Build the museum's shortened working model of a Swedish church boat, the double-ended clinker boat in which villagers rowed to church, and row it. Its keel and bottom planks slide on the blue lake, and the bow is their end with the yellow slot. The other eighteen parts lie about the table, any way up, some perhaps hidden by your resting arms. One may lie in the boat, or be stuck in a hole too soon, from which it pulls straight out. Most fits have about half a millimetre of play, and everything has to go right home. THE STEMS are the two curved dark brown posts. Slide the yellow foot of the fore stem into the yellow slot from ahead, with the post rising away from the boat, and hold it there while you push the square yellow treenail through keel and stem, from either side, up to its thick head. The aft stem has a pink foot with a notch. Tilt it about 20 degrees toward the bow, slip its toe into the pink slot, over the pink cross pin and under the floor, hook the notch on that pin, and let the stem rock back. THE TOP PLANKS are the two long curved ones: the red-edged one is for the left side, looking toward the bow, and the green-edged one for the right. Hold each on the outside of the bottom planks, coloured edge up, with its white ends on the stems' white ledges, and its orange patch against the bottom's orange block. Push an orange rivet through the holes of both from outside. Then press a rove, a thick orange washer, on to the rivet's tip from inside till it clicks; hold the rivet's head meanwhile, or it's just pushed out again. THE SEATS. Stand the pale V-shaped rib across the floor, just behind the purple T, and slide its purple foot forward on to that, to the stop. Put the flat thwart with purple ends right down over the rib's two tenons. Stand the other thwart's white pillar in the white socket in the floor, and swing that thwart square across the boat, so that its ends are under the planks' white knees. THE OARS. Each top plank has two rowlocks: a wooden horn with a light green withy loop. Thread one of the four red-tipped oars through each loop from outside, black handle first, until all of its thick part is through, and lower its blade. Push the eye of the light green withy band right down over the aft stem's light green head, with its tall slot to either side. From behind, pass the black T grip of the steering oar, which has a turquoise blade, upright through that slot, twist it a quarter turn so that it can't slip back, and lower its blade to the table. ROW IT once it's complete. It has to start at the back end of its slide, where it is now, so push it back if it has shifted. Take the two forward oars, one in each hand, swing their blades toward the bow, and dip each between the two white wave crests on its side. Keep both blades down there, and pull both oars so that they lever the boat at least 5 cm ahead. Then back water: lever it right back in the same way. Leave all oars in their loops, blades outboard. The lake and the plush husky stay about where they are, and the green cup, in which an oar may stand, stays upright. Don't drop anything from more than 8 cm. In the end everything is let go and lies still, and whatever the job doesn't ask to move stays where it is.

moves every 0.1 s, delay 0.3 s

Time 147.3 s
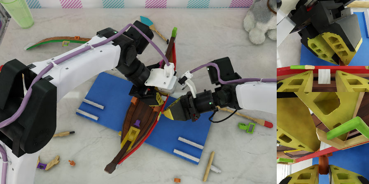C563 R518665316410543491528572563011 L518658324561575474461501408027

R499499502
R499499501
hold
hold
L491493500499501501500
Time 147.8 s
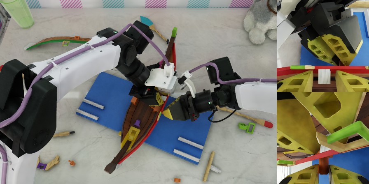C563 R518665316410543491528572563011 L518658324561575474461501408027

L482486500
L471480506500498504513
L462477511501495506513
L448478518503491508507
L435479523506489510500
L424484527508487513500
L419492526507486514500
L418503523505486516500
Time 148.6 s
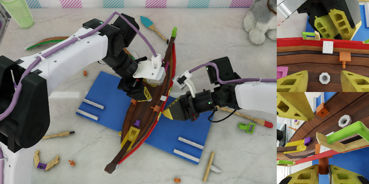C563 R518665316410543491529572563011 L508655331560576477468497405040

L419511521503487517500
L420514522502487517500
L421517523502486517500
L426523523500485517500
L430529524499485517500
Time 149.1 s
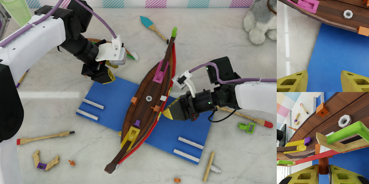C563 R518665316410543491529572563011 L479655346554584496490501401040

L444534523499486516500
L455533522500487514500
L473526515500491511500
L485521508499494509500
L491514503499496507500
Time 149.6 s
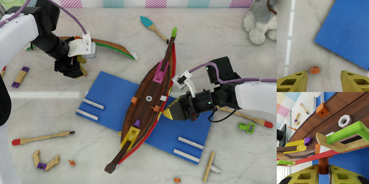C563 R518665316410543491529572563011 L455664356542591505510501401040

L492508501500497506500
L492505500500498506500
L492505499499498506500
L492505497499499506500
L492505497499499505500
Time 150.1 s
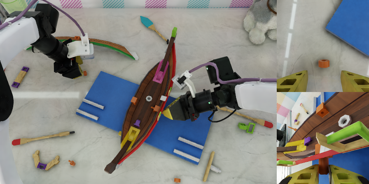C563 R518665316410543491529572563011 L451670360538592507516501401040

L494504497499499504500
L496504497499499503500
L498503497
L498502497
L499500499
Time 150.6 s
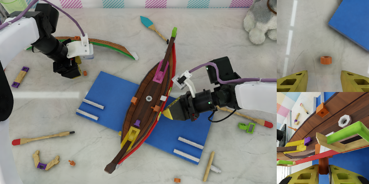C563 R518665316410543491529572563011 L450670360534594508517502401040

hold
L501498500
L501498500
L501498500
L501498500
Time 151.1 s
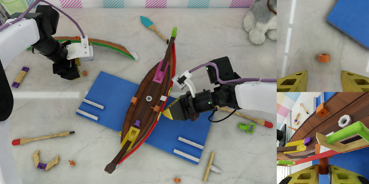C563 R518665316410543491529572563011 L449672359533594507517501402040

L501498501
L501498500
L501498501
L501498500
L500498500
L500498501
L501498500
L501498500
L501498500
L503503502
L505508504501501500500
L506511505
L507514504
L507514501
L507517498
L506520496497501501500
L506522495496501501500
L506522496496501501500
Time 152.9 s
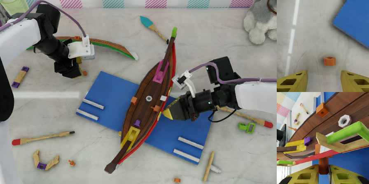C563 R518665316410543491529572563011 L450672361533594510517505402040

L505521496496501501500
L503520496496500501500
L502518496496500501500
L502516496496500501500
L502516496496500501500
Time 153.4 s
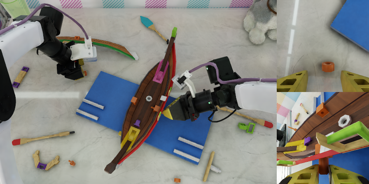C563 R518665316410543491529572563011 L451674361533594510517504401040

L502516496496501501500
L502514497497501501500
L501508498
hold
hold
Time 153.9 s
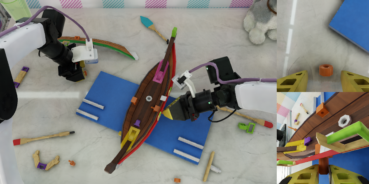C563 R518665316410543491529572563011 L452677360533594507517502401040

hold
hold
L499499500500500500460
L500499500500500500460
L500499500500500500484
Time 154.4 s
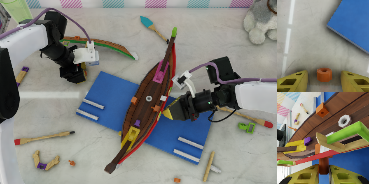C563 R518665316410543491529572563011 L452678360532594506516501401040

L500499500500500500485
L500499500500500500485
L500499500500500500485
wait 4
L499488497
L499477494498501500490
L509464490501505501490
L519451487505510501490
L539442481511515500490
L554439473514517499490
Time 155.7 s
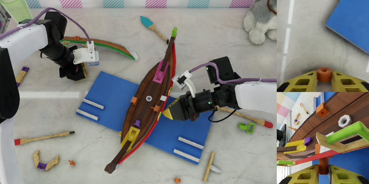C563 R518665316410543491529572563011 L452678359532595504516499401017

L563448462513518499490
L564460461512517498490
L564469463513516498490
L563473466513515497490
L563476468514514495490
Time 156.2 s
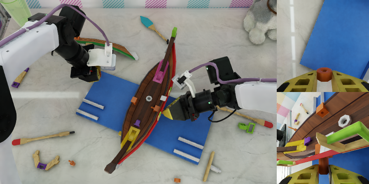C563 R518665316410543491529572563011 L471662347533594506496508400017

L564477471515514494490
L554485476514513493490
L547490482513512493490
L528497490510508494490
L516500496507505495490
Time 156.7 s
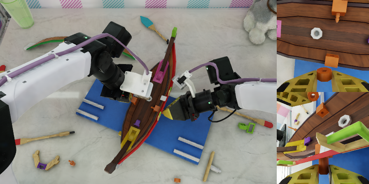C563 R518665316410543491529572563011 L497658327536593505470517406017

L507496503506502496490
L506491506506501496490
L506488507506501496490
L505488506506501496490
L504489505505501496490
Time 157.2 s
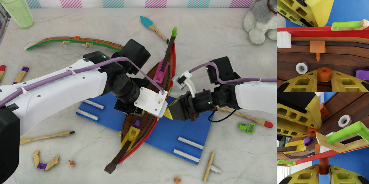C563 R518665316410543491529572563011 L504662320538593505461520410017

L504489505505501496490
L504488504505501497490
L503489504504501497490
L502492502503501498490
L501497501
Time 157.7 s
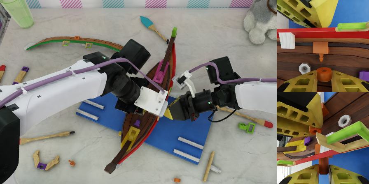C563 R518665316410543491529572563011 L505662321539592507462523411017

hold
hold
hold
hold
L501504500
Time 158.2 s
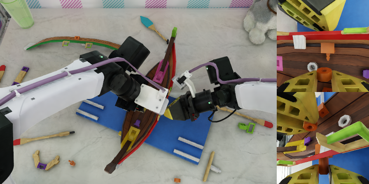C563 R518665316410543491529572563011 L506659322542590510461527412017

L501506501
L502508501
L502511501
L502513500
L502515500
L502516499
L501518499
L500517499498499502490
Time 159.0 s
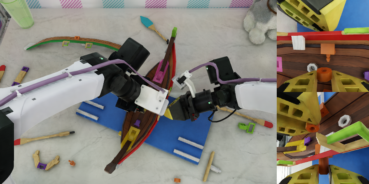C563 R518665316410543491529572563011 L506660322542590511461528412016

L500514500498499502490
L501512501498499502490
L501512500498499502490
L500512500498499502490
L500512500498499502490
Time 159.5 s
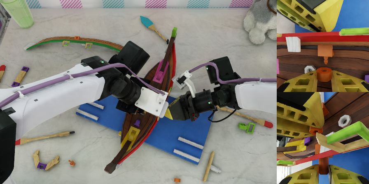C563 R518665316410543491529572563011 L506661322543590511461529413016

L499512500497499502490
L499510500497499502490
L500505500
hold
L500497501
L500497501
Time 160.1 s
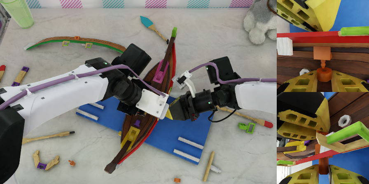C563 R518665316410543491529572563011 L506665321541591509461527412016

L500497501
L500497501
L500497501
L500497501
L500497501
L500498500
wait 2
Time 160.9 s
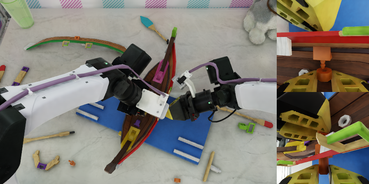C563 R518665316410543491529572563011 L507665322541591509461526412016

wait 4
L502499500
L503499500
L505499499
L507499498
L506500497
L504501497
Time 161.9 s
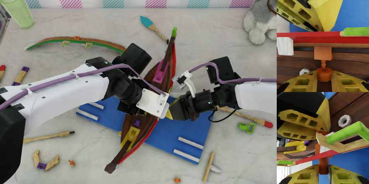C563 R518665316410543491529572563011 L507664322541591509462526411016

L503501498
L503501498
L503501498
L503501498
L503501498
L503501499
L503501499
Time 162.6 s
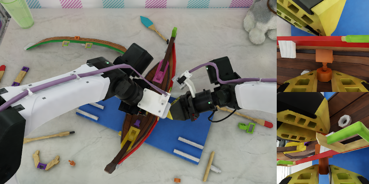C563 R518665316410543491529572563011 L507664321540591510462526411016

L503501499
L503501499
hold
hold
hold
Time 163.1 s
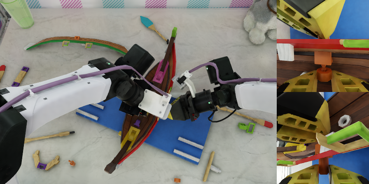C563 R518665316410543491529572563011 L508664321540591510461526412016

R499500501 L503500499
R498500502 L505500498
R497500502 L507500498
R496500502 L508499497
R496500501 L510499496
R496500502 L510499496
R496500502 L508499497
R496500502 L507499497
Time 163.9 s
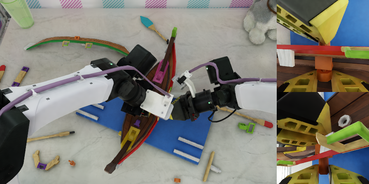C563 R518665316410543491529572563011 L509665321540591509461526411016

R496500502 L507499497
R496500501 L507499497
R496500502 L508499497
R496500502 L508499497
R496500502 L507499497
R496500502 L507499497501502498490
R496500502 L507499497500502498490
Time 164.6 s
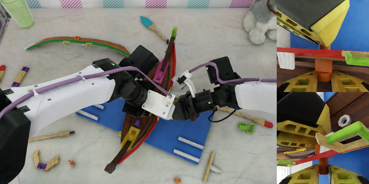C563 R518665316410543491529572563010 L510664320539592510462526411016

R498500501 L504500498
R499500501500500500490 L502500500500500499490
R501500501 L499500501500500500490
hold
R501500500500500500514 L499500501500500500515
R501500500500501500508 L499500501500500500515
R501500500499501500505 L499500501500500500513
R503503496 L496501502
R503504495497500499500 L496501502
R503503495 L496501502
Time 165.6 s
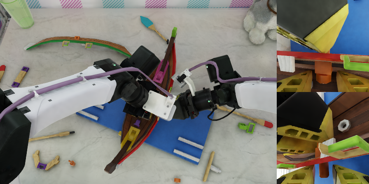C563 R517664318410543492528571564019 L510664320539592510462526411030

R503504495 L496501502
R503503495497500499500 L497501501
R502503495497500499500
R502503495497500499500
R502503495
R502503496
R501503496
R501502497
R501502497
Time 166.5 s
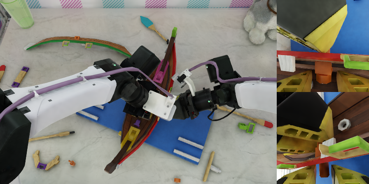C563 R517664317410543492529572564017 L510664320539592510462526411030

R501502498
R500502498
R500502498
hold
hold
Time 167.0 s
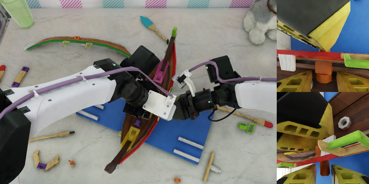C563 R518665317410543491529572563017 L510664320539592510462526411030

hold
hold
R501501498 L493492497499499501500
R501501495499499500500 L486483494497498502500
R511496496497499499516 L480475497497491501515
R520490498496500499516 L477465501497484499515
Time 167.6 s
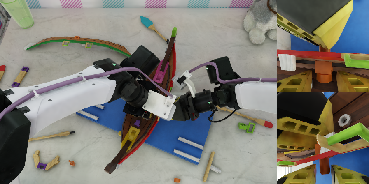C563 R518665316410543491529573562017 L510664320539592510462526411030

R519478498489505496508 L467460514498472497508
R512465500484510494500 L457463525498464496500
R495448496477516490500 L444473535497458496500
R484438494471522486500 L436481540496455496500
R472441492467526484500 L432487543496455496500
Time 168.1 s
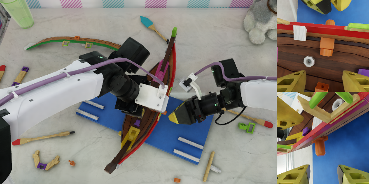C563 R522666314412545489532576556033 L504659322538592511472523407045

R467449491465529484500 L433488546497455496500
R466462492463532484500 L434489548499455495500
R465469494463533485500 L436489551500455494500
R461474495465534485500 L438490557501455494500
R458475495466534485500 L439492563503454493500
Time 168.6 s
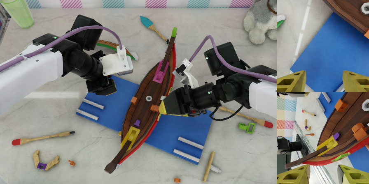C563 R514646309417555491553583520033 L477654340532591525531515406045

R454483493467533484500 L440497565503454493500
R451492492466532482500 L439500563504454493500
R448509488466529478500 L444502562505455493500
R446519485466526474500 L448502559506457494500
R446528482471519472500 L461503551506464495500
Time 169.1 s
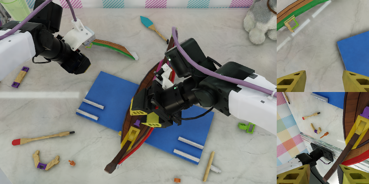C563 R496638301425565490564570468033 L452655360522590537577507437045

R448534480475514470500 L470503544507469496500
R454543480480507471500 L482502533506478498500
R460549479484503471500 L489500526505484500500
R469551480489500475500 L492495520505490501500
R476550482492498479500 L493492517506493502500
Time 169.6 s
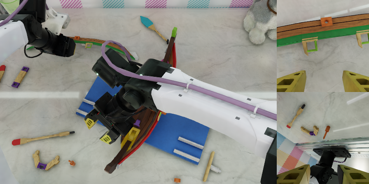C563 R470647294443578475571532437033 L437662376512589543597499476045

R487543484495498484500 L494490516506494503500
R491535489497499488500 L494490515506495503500
R497524493499500491500 L494491514505495503500
R497516497500501493500 L494491514505496503500
R499509498500501495500 L495492513505497503500
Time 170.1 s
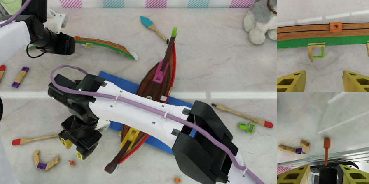C563 R455667287462584462578507438033 L436664378510589544598497483045

R500506499501502495500 L497495508503498502500
R502505499500502495500 L499499504
R502505499500502495500
R502505499500502496500
R502506499500502495500
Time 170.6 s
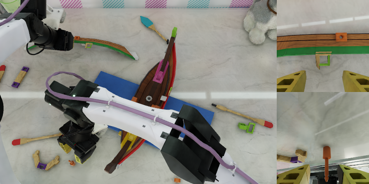C563 R453671286465585460579504439033 L434661381506587548599500487045

R503506499500501496500
R502504499500501497500
R502502499
hold
hold
